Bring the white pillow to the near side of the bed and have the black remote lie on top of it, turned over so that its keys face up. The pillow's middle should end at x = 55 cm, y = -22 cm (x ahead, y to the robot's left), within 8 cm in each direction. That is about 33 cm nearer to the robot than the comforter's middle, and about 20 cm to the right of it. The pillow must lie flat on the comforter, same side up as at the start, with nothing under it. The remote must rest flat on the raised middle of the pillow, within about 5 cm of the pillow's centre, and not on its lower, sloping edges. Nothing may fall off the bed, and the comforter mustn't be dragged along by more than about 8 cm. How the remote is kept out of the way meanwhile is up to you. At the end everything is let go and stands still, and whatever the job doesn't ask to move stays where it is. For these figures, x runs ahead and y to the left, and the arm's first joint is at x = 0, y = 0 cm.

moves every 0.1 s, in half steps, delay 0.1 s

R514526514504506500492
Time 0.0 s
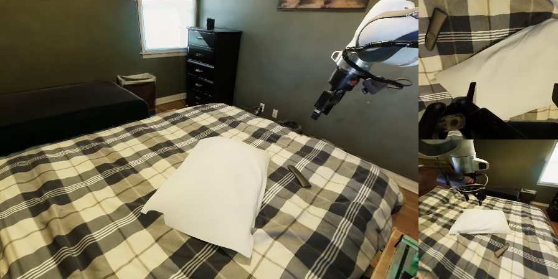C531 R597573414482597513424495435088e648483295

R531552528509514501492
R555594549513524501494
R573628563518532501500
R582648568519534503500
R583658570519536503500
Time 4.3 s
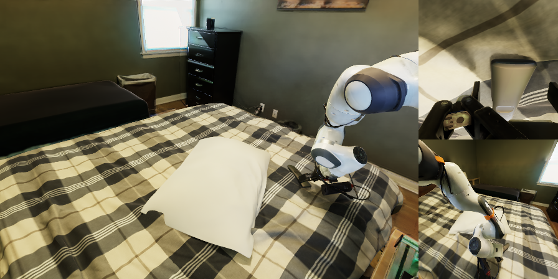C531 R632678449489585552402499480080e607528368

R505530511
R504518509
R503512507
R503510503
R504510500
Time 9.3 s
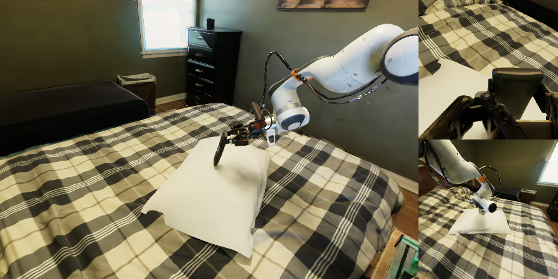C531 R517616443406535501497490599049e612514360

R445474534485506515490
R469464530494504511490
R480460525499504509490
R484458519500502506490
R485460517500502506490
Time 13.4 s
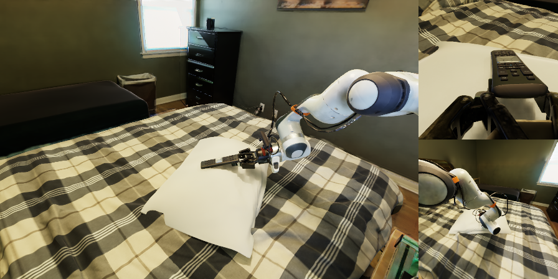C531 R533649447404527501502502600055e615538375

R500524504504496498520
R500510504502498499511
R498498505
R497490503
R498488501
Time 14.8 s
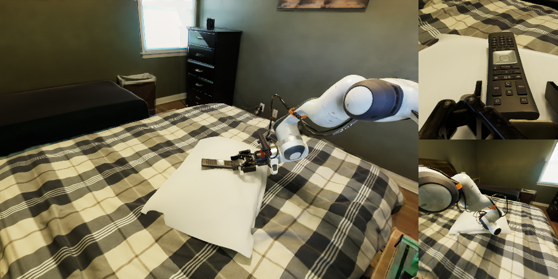C531 R533652448404528500500500600077e616540376

R565454495489506500505
R586444493481510501500
R593450485460520501500
R597458478441528505500
R594468470426536504500
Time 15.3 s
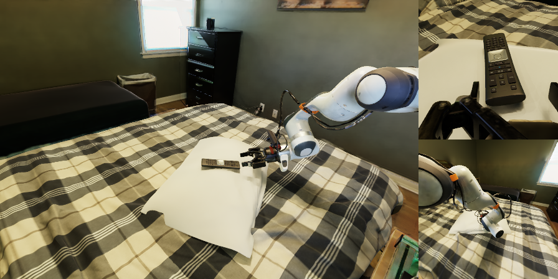C531 R546646448405529505509515598082e622532374

R588474468420540505500
R586480471416544506500
R584484478417548508500
R584496483416552511500
R585508487417554513500
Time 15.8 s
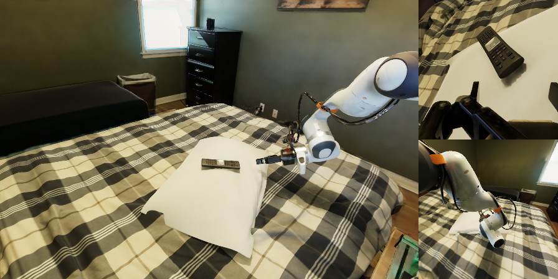C531 R563645442406532512531562572082e629524371

R585520491417554514500
R586526493420554516500
R581534497423554517500
R576540501426554515500
R555558508437546515500
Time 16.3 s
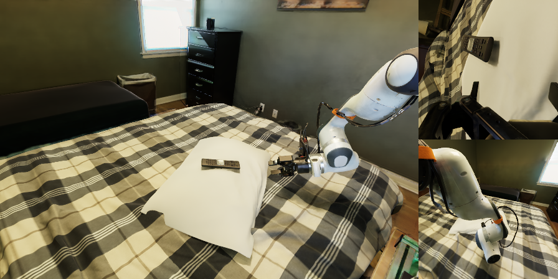C531 R578651438409535523539590520082e634522371

R536578513447540513500
R517586519463532511500
R505588524473524509500
R501566528485516506500
R499544535495512504500
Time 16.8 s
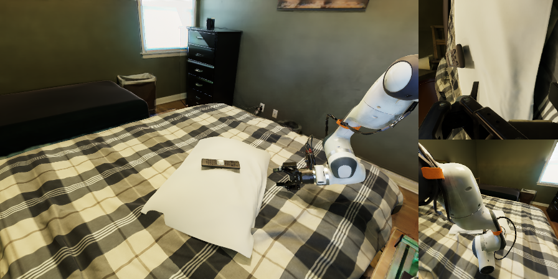C531 R582661435412537528536593490082e636526373

R499524539501510502500
R499512539503508503500
R500510537503508501500
R501510534503506501500
R501512528
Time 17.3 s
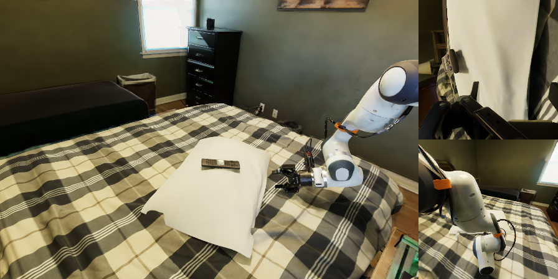C531 R582664437412537530534593487082e636530375

R499512518
R499510509
R499506503
hold
R499496498
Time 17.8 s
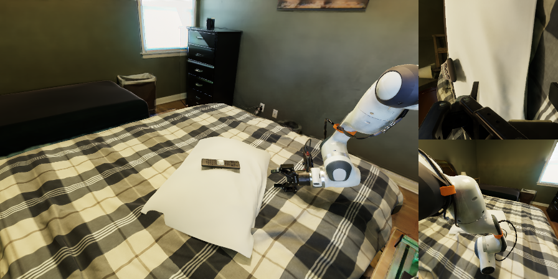C531 R582666440412536532534593487082e636532376

R499496498
R501496497
R503496497
R503496497
R503496497
R503496497
R501494497
R501494497
R498494496
R473506507
R448516515
R420520526
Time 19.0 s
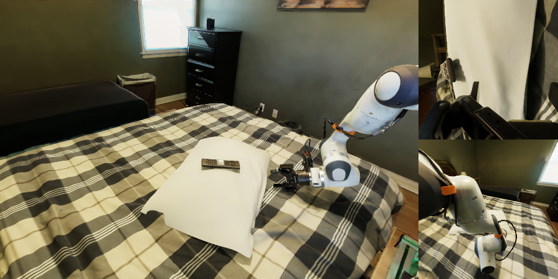C531 R581666440412536532534593487082e634533376

R402524536
R409526537
R426528535
R458526528
R483524522
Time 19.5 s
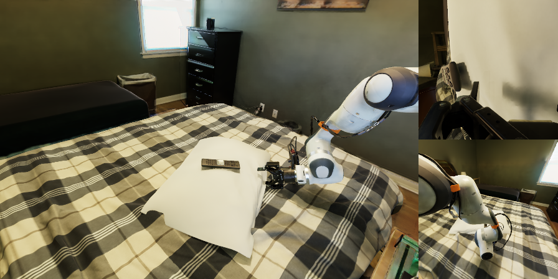C531 R565666444412537530535593488082e628535376

R499522518
R502520514
R500516511
R499510507
R497506503501502502460
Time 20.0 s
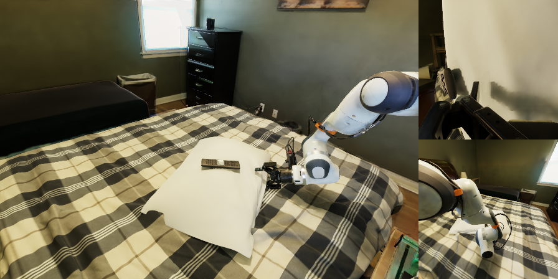C531 R565669446412537531534593487082e628537377

R498500501501502502460
R497498499500500500460
R499496498502500499460
R500500496501498497460
R501504493500498496460
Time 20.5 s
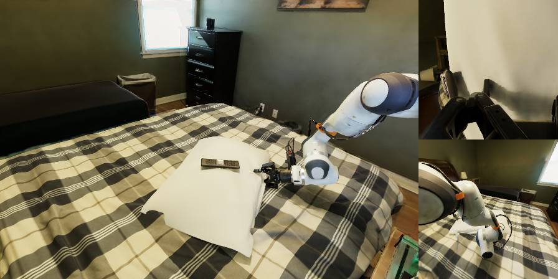C531 R564669447412535532532594487058e629538378

R501504493500498496460
R501504493
R501504493
R501504493
R501504493
R501504493
R501504493
R501504493
R501504493
R501504493
R501504493
R501504493
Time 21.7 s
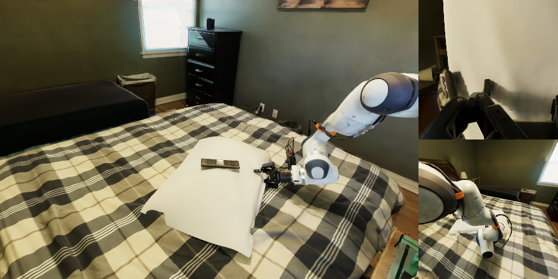C531 R565669447412536532533593487058e628538378

R516498491
R529490492498500496490
R560482493
R590476493498498494490
R623472495498498494490
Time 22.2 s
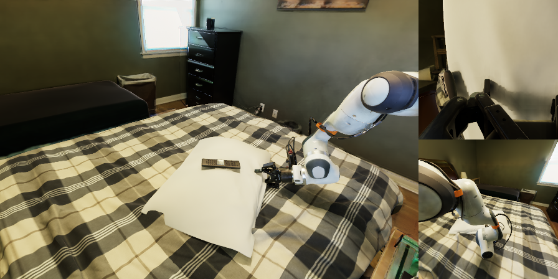C531 R567668446413537532535593488058e629536377

R647472494496500495490
R662472494
R666474494494502500490
R667476496494502502490
R663476496494502502490
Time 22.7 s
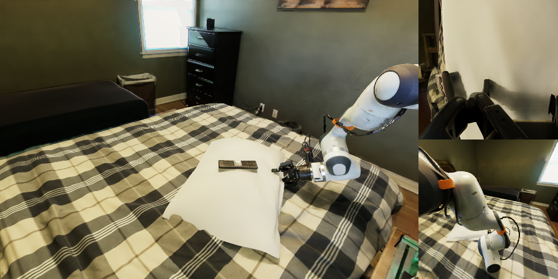C531 R592665445415542531540591488059e637531375

R661478497494502502490
R658478496494502502490
R648480498493502503490
R643484500493500505490
R627492504495500504490
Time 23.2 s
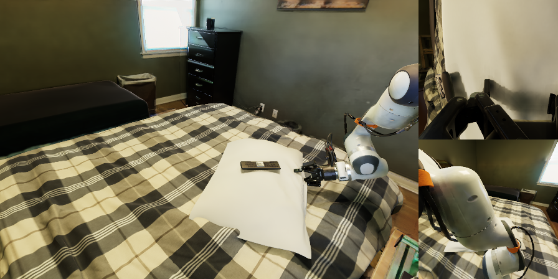C531 R615663444416545531543589487058e645529374

R615498507496500506490
R594506507496500506490
R577512508495500509490
R552514507495500509490
R537514506495498509490
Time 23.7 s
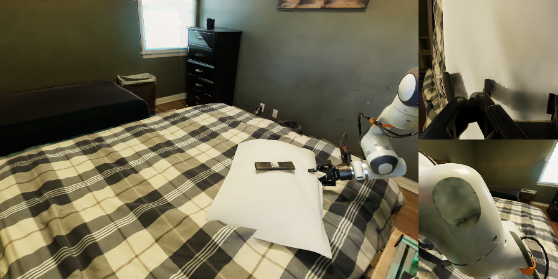C531 R632662444416545531543589487057e652530373

R528512506494498507490
R526510506494498507490
R526510506496498506518
R525510507496500506518
R524508505496500506518
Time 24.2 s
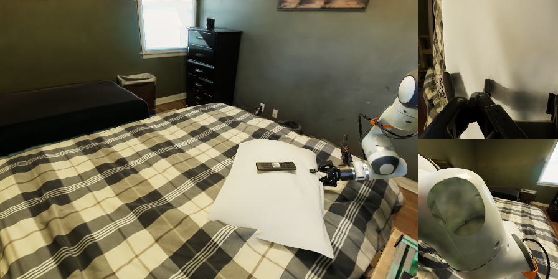C531 R634664443416546529544589486063e653531374

R512498508497502510511
R493484509500500511500
R480480508502500510500
R474480506501498508500
R480486504
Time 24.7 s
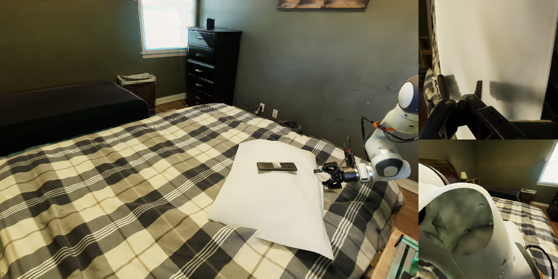C531 R637665444415544529542590485074e655534374

R489490500
R498494496
R503496497
R503496497
R503496497
R501496497
R500496496
R498496496
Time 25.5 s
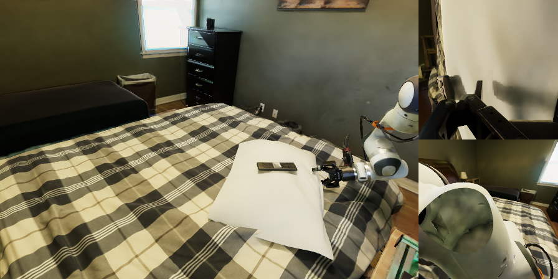C531 R635664445415543529540590485074e655534374

R498496496
R498498496
R498498496
hold
R516496491497500488500
R533494486494500479500
R561490479489500463500
R578486474485502452500
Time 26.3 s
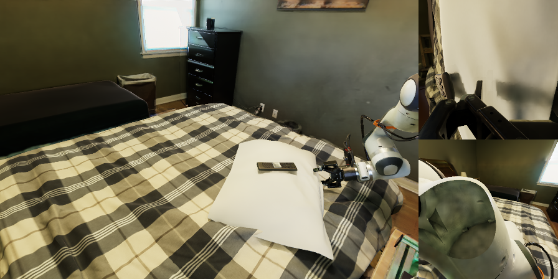C531 R638664443416547528544588484074e655531373

R573456477483502449500
R559428480482502451500
R537390485484502455500
R521362489485502459500
R511368491490504465514
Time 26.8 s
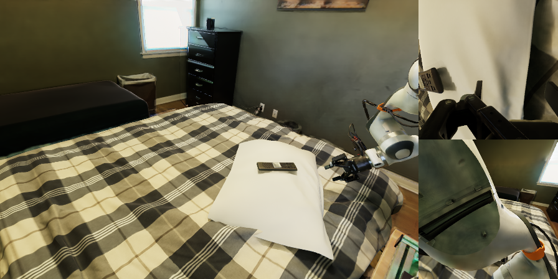C531 R650651440434572521568569477074e647515365

R506382493493504473514
R503428492495504483511
R506466493497504488500
R507494497497504493500
R509508501498504494500
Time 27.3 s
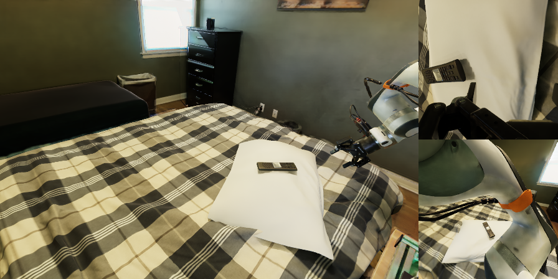C531 R650636438441579519574562475088e641502354

R509510505500504494500
R508506510500504494500
R507504512
R503502512
R501502508
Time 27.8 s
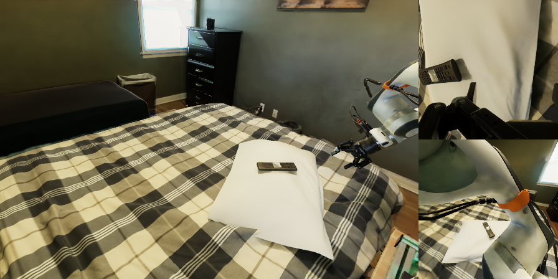C531 R651636438443580519575560473088e641502354

R503502507
R503502507
R502502506
R500502506
R500502506
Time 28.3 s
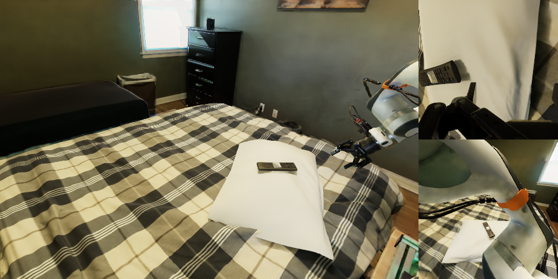C531 R651636438444581519576559473088e640502354

R500502506
R500502504
hold
hold
hold
hold
